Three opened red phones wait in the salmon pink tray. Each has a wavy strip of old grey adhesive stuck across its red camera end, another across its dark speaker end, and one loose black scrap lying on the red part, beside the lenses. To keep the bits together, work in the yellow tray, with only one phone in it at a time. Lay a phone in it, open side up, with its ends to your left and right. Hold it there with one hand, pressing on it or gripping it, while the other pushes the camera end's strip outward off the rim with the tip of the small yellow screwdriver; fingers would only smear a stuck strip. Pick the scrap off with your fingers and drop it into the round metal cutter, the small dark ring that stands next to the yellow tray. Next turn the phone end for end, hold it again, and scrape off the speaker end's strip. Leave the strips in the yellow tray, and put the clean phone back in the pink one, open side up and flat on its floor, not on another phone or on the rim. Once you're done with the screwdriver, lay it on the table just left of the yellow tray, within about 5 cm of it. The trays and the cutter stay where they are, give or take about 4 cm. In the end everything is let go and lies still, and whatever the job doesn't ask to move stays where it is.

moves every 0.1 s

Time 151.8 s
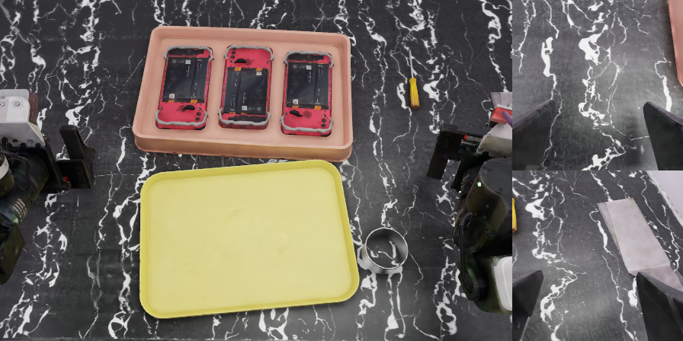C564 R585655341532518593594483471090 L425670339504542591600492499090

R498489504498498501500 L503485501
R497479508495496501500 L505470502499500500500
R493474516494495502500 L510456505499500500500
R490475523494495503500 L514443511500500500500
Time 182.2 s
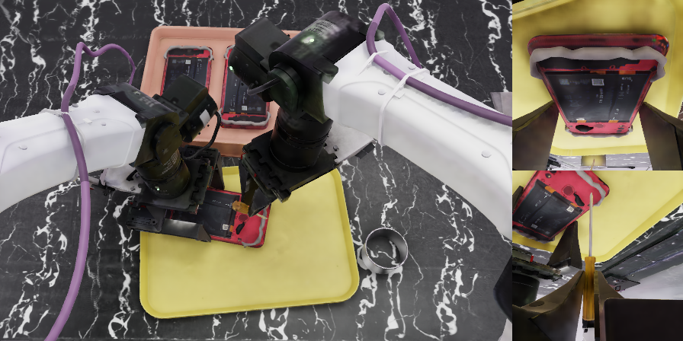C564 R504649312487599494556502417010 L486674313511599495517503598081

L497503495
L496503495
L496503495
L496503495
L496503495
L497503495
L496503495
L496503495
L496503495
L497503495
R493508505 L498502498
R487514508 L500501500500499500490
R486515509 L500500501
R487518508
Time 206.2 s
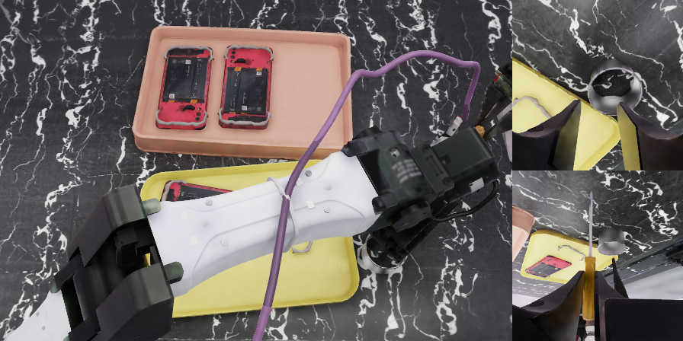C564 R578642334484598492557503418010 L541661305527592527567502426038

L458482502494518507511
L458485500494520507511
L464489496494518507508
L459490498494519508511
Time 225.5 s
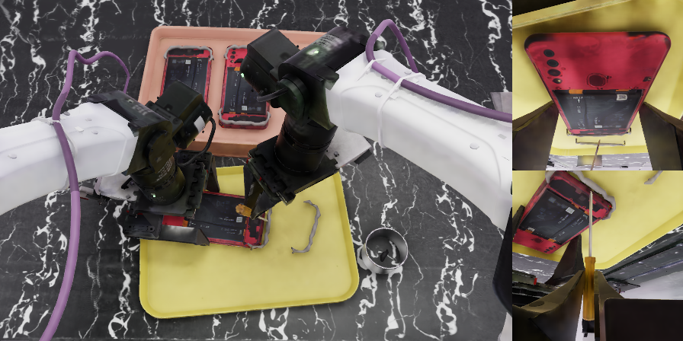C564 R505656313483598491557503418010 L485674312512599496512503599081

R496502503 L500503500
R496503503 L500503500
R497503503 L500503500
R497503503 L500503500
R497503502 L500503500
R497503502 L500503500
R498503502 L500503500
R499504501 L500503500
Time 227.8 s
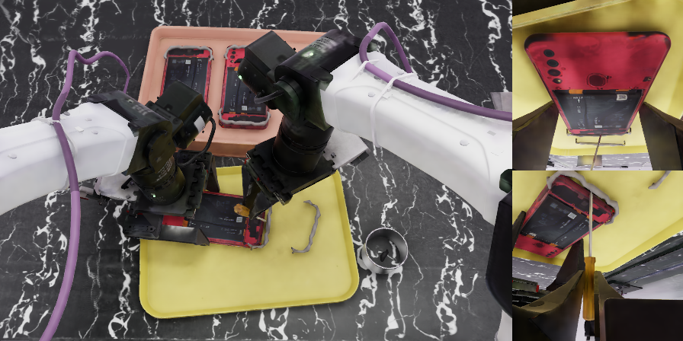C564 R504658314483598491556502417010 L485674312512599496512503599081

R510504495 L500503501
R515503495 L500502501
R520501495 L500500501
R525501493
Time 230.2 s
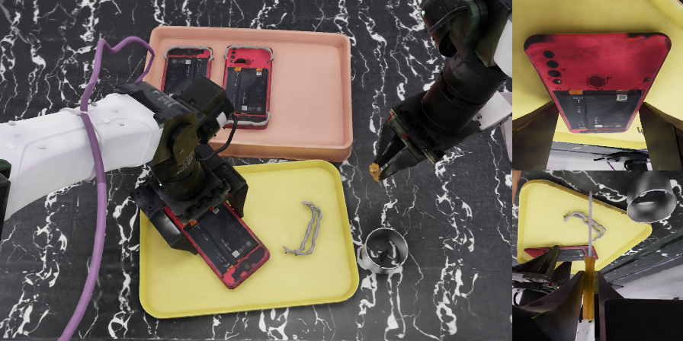C564 R548646324481598494552505415010 L486673306511599492575497566081

R537496506499494499490 L488505491498505507514
R537497505498494499490 L488505491498505507510
R542495509498494499490 L488505491499505506509
R535496507498495499490 L487505491499505507500
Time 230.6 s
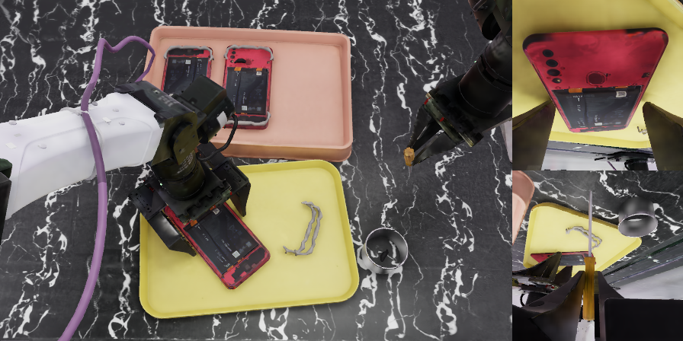C564 R559645328481598494552505415010 L486673306511599491575497566089

R537497505498495499490 L487500491499505507500
R537496504497494499490 L487495491499505507500
R540495506497494500490 L488491492499504507500
R535496505498495500490 L491490494499503505500
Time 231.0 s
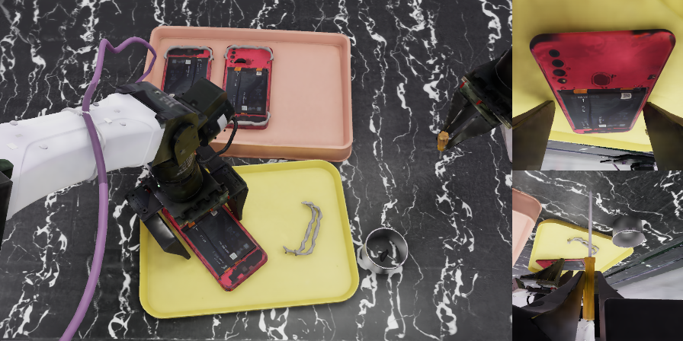C564 R569643333481598494552505415010 L484674305507599490577501564089

R531497501497495499490 L494484496502502505500
R524497498497494499490 L497479499505502505500
R520497499497494500490 L498477499506502506500
R515499497498495500490 L498476499512501509500
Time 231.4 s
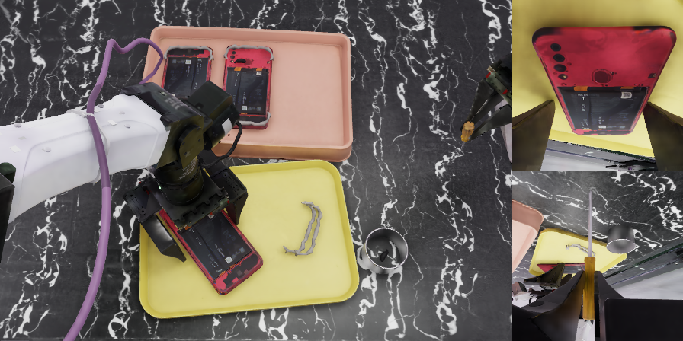C564 R576642336482598494554505416010 L483674304501600491578505562090

R510500494497496500490 L499475500518500512500
R505500492497497500490 L500474502523499514500
R503500493498497500490 L500473503526498515500
R504500494498497500490 L498474506527496515500
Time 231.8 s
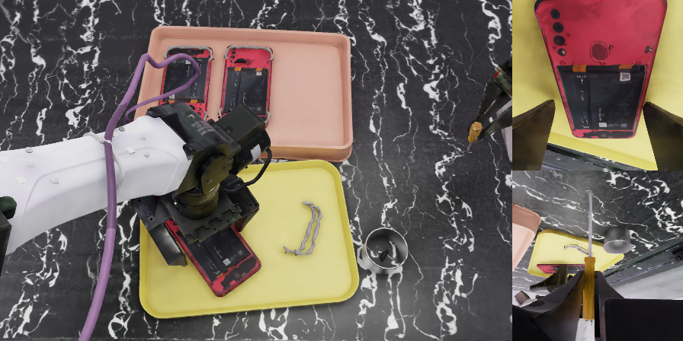C564 R578642335482598493554504416010 L485672301486599507581507559090

R503501495498497500490 L496474508528495515500
R502501495498497500490 L496474509529495515500
R501501497 L496473509530496515500
R501501498 L496473509530496515500
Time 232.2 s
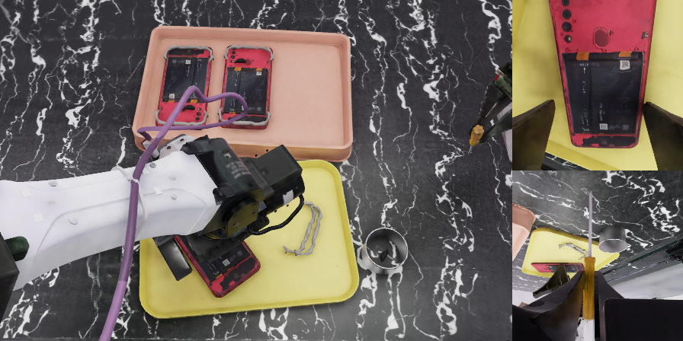C564 R578642334482598491556503418010 L485671300470591529580508559090

L497473510530496514500
L498474512531496514500
L500475513531496514500
L501475513530496513500
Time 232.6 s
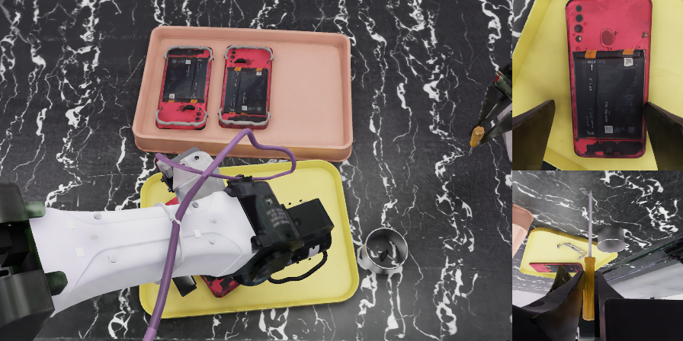C564 R578642334482598491557503418010 L484671299456576548579508560090

L501474512528497511500
L500474512522497506500
L500474512516498502500
L501475511512498499500
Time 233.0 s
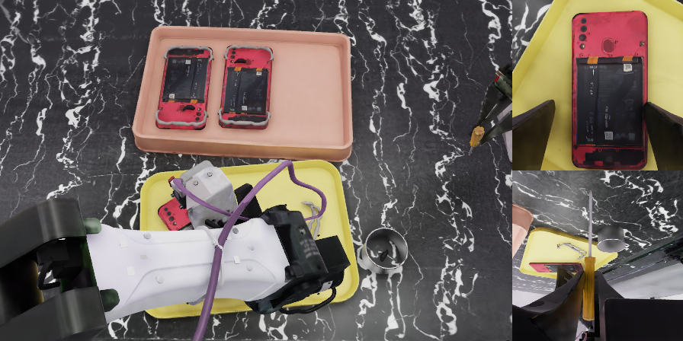C564 R578642334482598491557503418010 L483670300449564558578507562090

L503478510509499498500
L504480509507499497500
L504482508506500497500
L504484507505500497500
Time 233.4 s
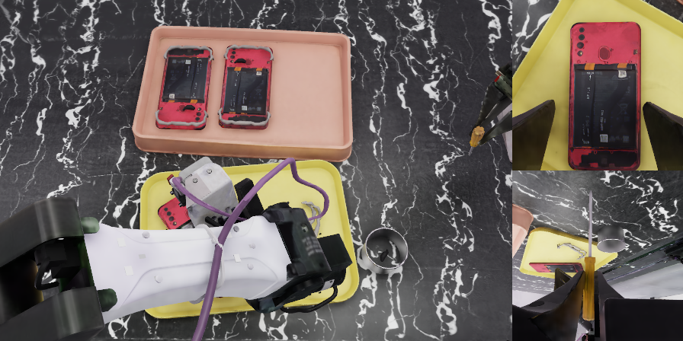C564 R578642334482598491557503418010 L484668301448561560577504563090

L503487504504500498500
L502490502502500498500
L502492501
L501495500
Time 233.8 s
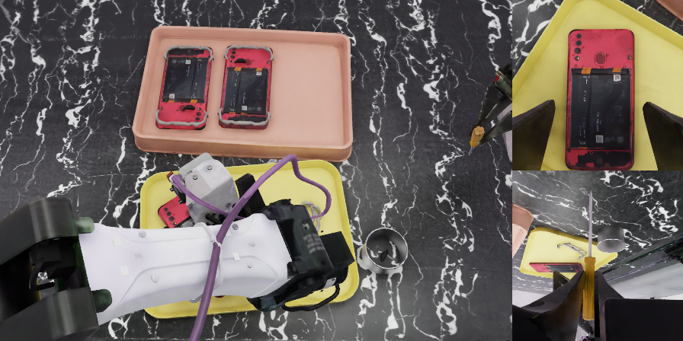C564 R578642334482598491557503418010 L484666302448560561577502563090

L501497500
hold
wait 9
L498509503
L496514506
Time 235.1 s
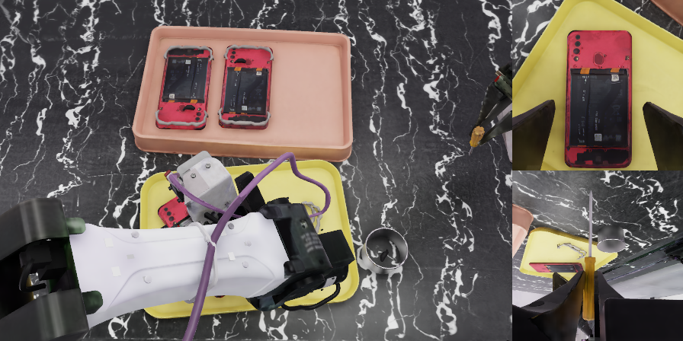C564 R578642334482598491557503418010 L485665302450560562578500563090

L496516507
L494519506
L495519506
L495520504
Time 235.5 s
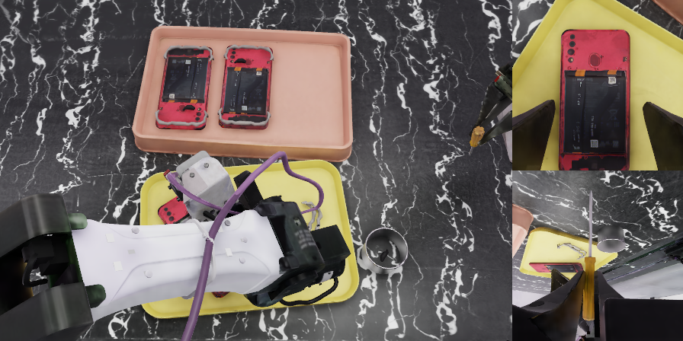C564 R578642334482598491557503418010 L485668304451561562578498563090

L494520504
L494521503
L494518503500500503500
L493519502500500504500
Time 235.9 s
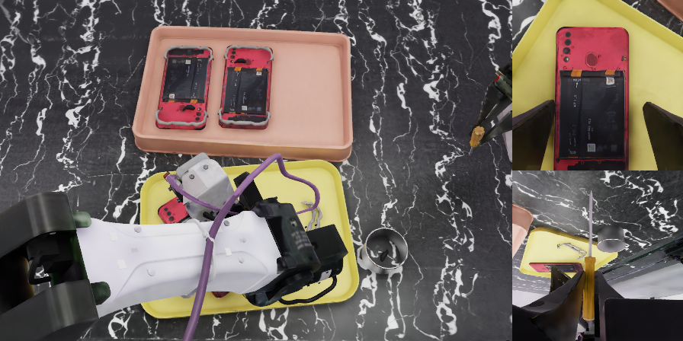C564 R578642334482598491557503418010 L485670304452562562578497563090

L493520501500500504500
L493518501499500504500
L493516501499500504500
L493513501499500504500
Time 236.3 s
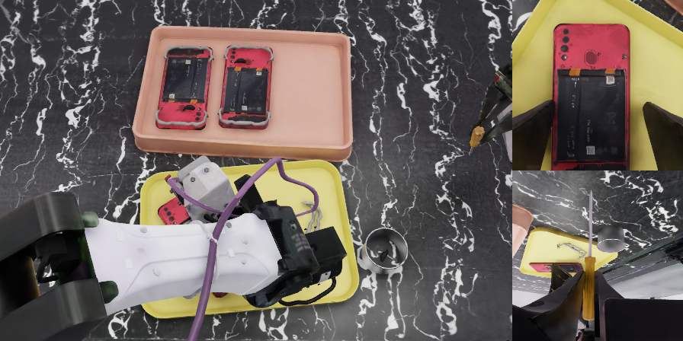C564 R578642334482598491557503418010 L485672304452562562578497563090

L492512501499500504500
L492512501499500504500
L492512501500500504500
L493511501500500504500
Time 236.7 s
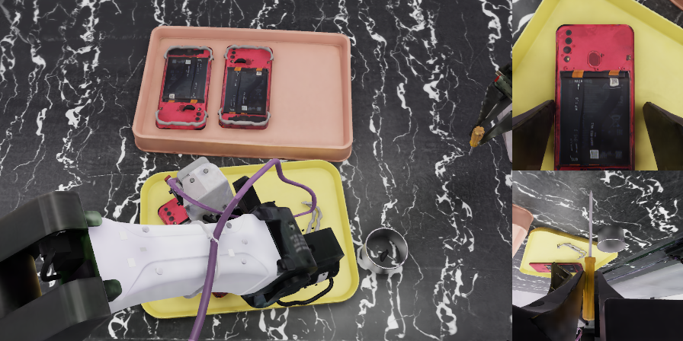C564 R578642334482598491557503418010 L484673304451561562578499562090

L496508501
L499504501
L499504499
L499504498
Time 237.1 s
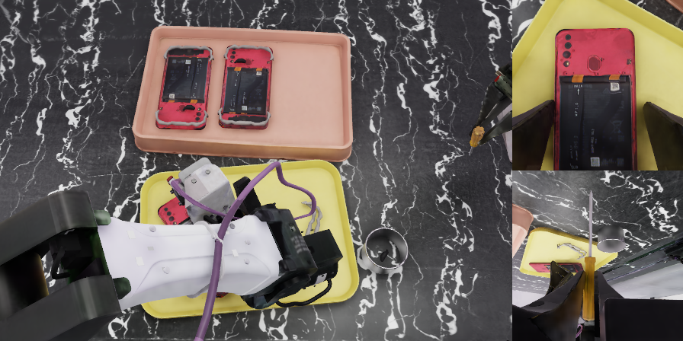C564 R578642334482598491557503418010 L483674305450559564579500562090

L499504498
L499504498
L499504498
L499504498
L499504498
L499504498
L499504498
L500503500500500499500
L501502502501501499500
L501502502501500499473
L501501501500500499473
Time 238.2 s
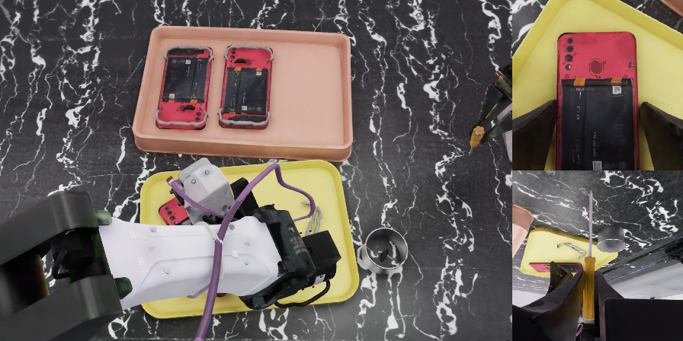C564 R578642334482598491557503418010 L483674306450557565579500561082

L502502500500500499479
L502502500499500499482
L502502500499500499482
L502502500499500499482
L502489500
L503476500
L503458500498499498490
L504440500498499498490
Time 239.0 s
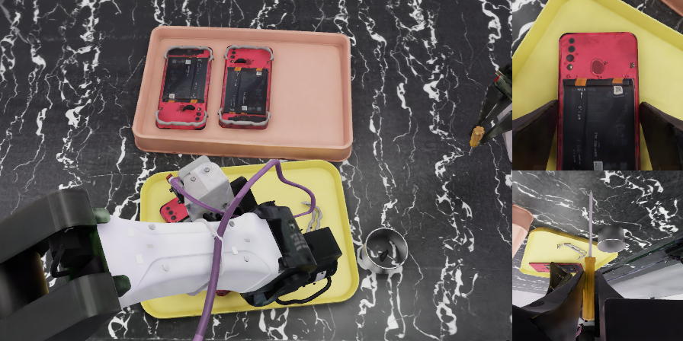C564 R578642334482598491557503418010 L483673306450559563578500562081

L509426509499502499490
L511418517500506500490
L505431515501507501490
L506447521501510502490
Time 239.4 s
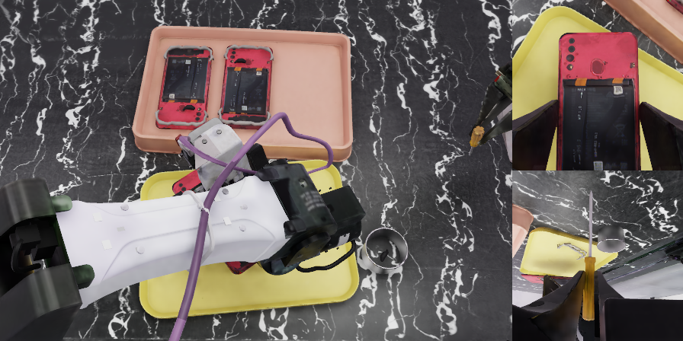C564 R578642334482598491557503418010 L489660311453563562579499561081

L508461526501514504490
L517466535502517503490
L527467545505518499490
L532469548506519498490
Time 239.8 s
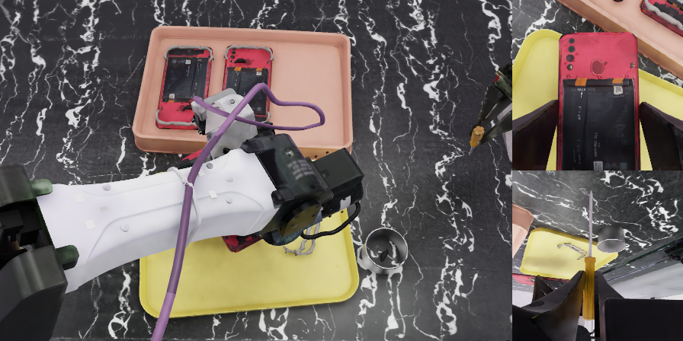C564 R578642334482598491557503418010 L490658317457564564585504553081

L535472549507520499490
L528474536506516499490
L530475536506515499490
L531474538506516498490
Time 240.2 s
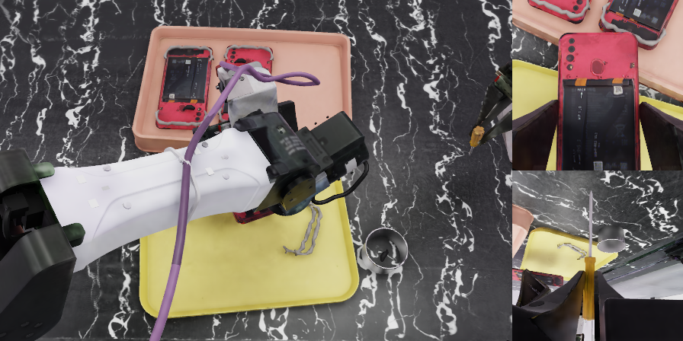C564 R578642334482598491557503418010 L496658329467564569592506539081

L536472545506517497490
L529472537507513496490
L530470538507513496490
L533469538507514496490
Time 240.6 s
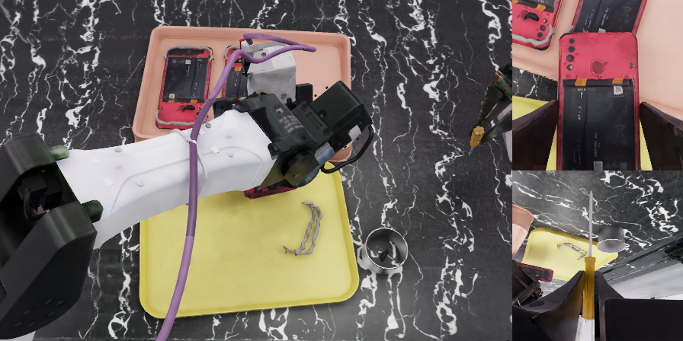C564 R578642334482598491557503418010 L501659338475565572596507527081

L539468545507517495490
L532468537508513494490
L531469537508513495490
L532468538508513495490
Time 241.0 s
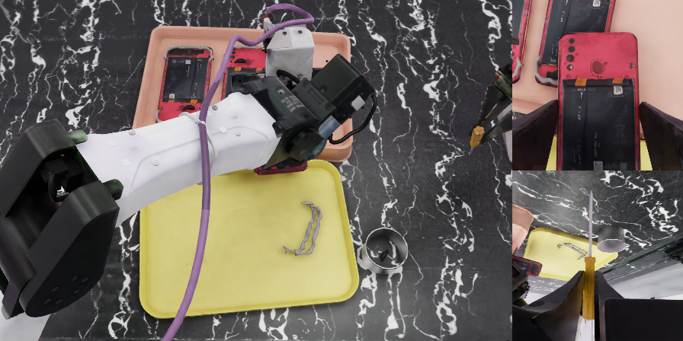C564 R578642334482598491557503418010 L506661347483566574598507517081

L539468544508515494490
L532467536508511493490
L527469532508510494490
L525470527508508494490
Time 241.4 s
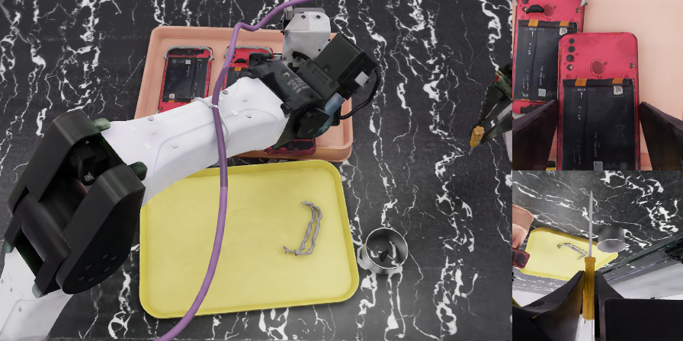C564 R578642334482598491557503418010 L512663356491566574600507506081

L528470527508508493490
L527470527509506493490
L521467521509504493490
L519465519509503493490
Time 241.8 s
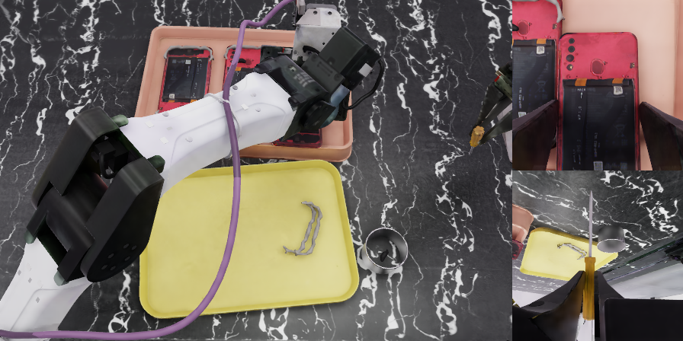C564 R578642334482598491557503418010 L516667361495567574600507500081

L518464517509503493490
L518466518509503493490
L517467518508503493490
L517469517508502493490
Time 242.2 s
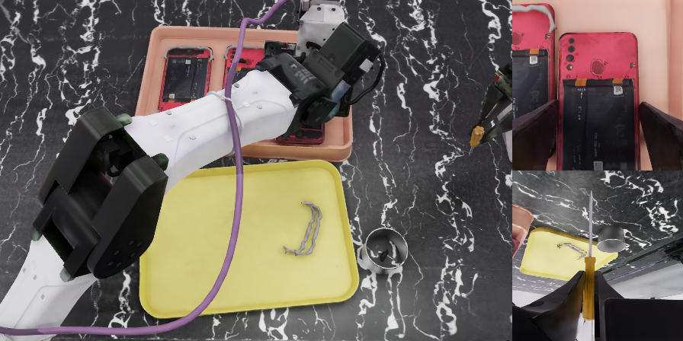C564 R578642334482598491557503418010 L518667363498566575600506498081

L517470517508502494490
L516470515508502494490
L514470512507502494490
L512468510507502494490
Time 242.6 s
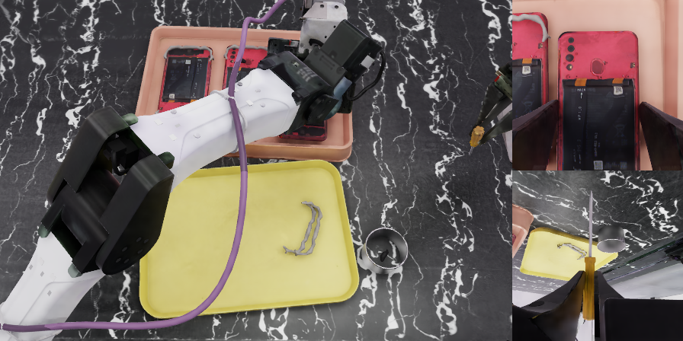C564 R578642334482598491557503418010 L519668365499566575600505497081

L512468509507502495490
L512468508507501495490
L512468508507501495490
L511469507506501495490
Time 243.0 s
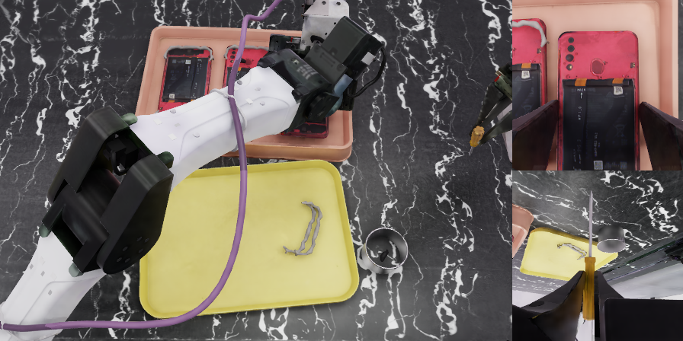C564 R578642334482598491557503418010 L520666367500565576600504496081

L508473505505500495490
L506480503504500496490
L504486501503500498490
L503487500502500498490
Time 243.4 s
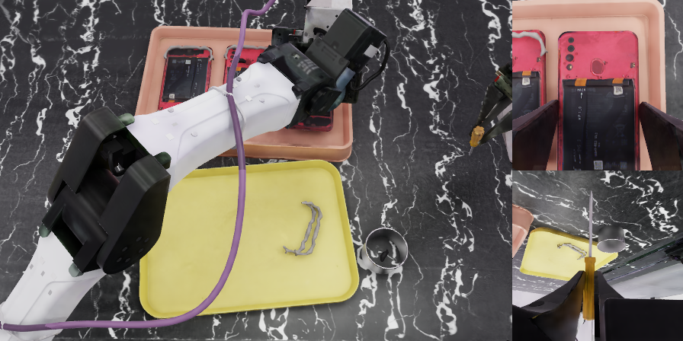C564 R578642334482598491557503418010 L521663368502563578600502496081

L502488501502500498490
L500488501502499498490
L500489501
L500489501
L500490501
L500491501
L500495501
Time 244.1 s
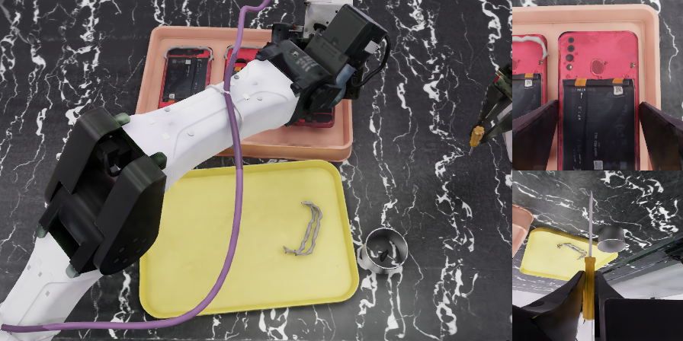C564 R578642334482598491557503418010 L522661368502562578600501496081

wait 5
L499502500
L499502500
L499502500
L499502500
L499502500
L499513501
L499523502
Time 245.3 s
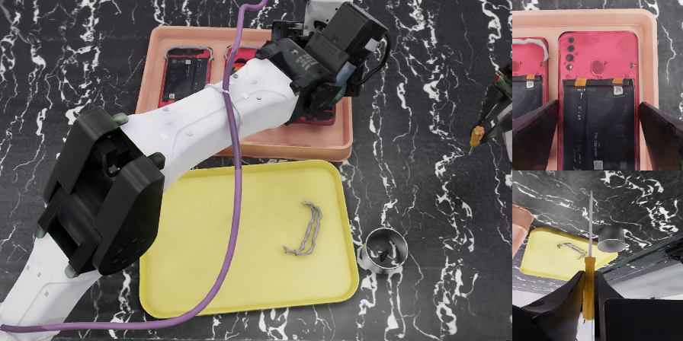C564 R578642334482598491557503418010 L522660369503561579600500497081

L499532502
L499541499
L498543497498501503490
L498540497497501503490
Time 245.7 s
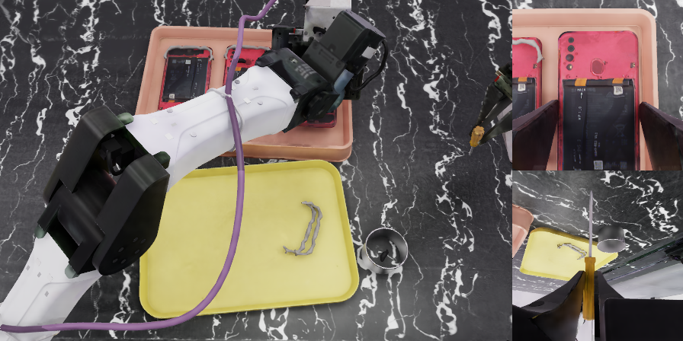C564 R578642334482598491557503418010 L523663369504559580600498497081

L498535498497501503490
L497532497497501503490
L496533496496501504490
L495534495496501505490
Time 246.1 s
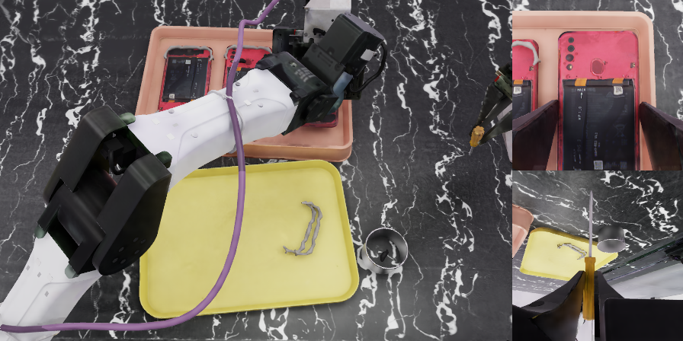C564 R578642334482598491557503418010 L523663370505558581600497497081

L495533495495501505514
L495533495495501505510
L495531495495501505509
L495530494495501505500
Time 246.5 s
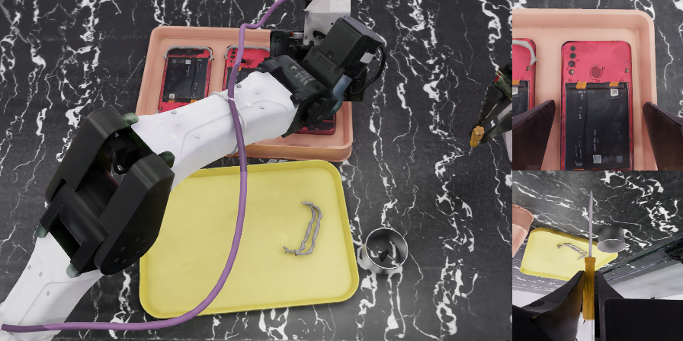C564 R578642334482598491557503418010 L523666370505558581600497497089

L494526494495501505500
L496516496497501503500
L498506497
L498495497
